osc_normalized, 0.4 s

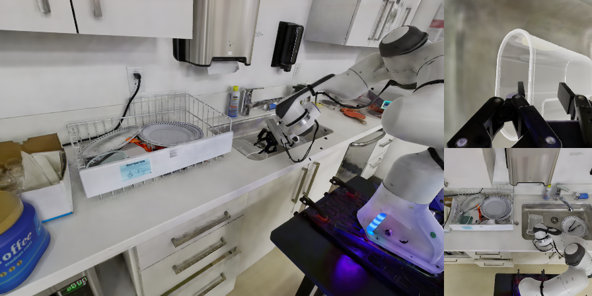R 600 -84 116, 51 36 -78, 85 -6 53, 47. Camera -38 701 669, 66 -56 -50, -60 -79 9

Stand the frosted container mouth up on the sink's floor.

[0.133, -0.014, 0.005, -0.006, -0.103, -0.004, -0.07]
